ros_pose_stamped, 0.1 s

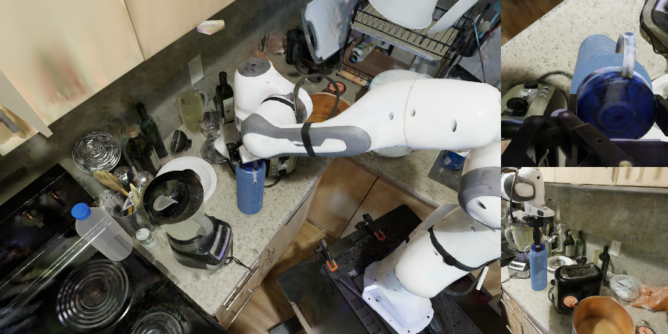R 458 231 266, -1 1 -100, 19 98 1, 73. Camera 7 495 1032, 48 -27 -84, -50 -87 0
pose: {position: {x: 0.4580, y: 0.2311, z: 0.2661}, orientation: {x: -0.096, y: -0.995, z: -0.006, w: 0.006}}
gripper: {position: 0.0728}

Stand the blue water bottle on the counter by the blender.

pose: {position: {x: 0.4511, y: 0.2286, z: 0.2629}, orientation: {x: -0.097, y: -0.995, z: -0.001, w: -0.001}}
gripper: {position: 0.0880}
